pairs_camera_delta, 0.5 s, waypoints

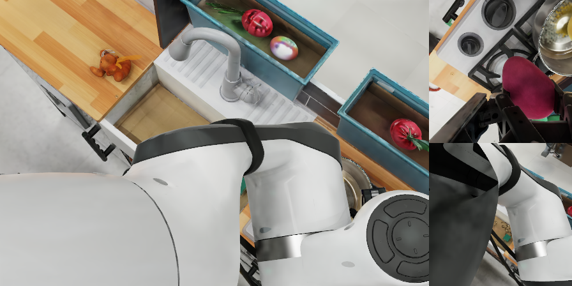R 236 145 703, 23 21 95, -9 -97 23, 47. Camera 984, 0 -30 -95

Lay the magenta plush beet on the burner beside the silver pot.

position x=+66 y=+32 z=+95 rotation rx=-2.3 ry=+4.9 rz=+13.1 grip=-40
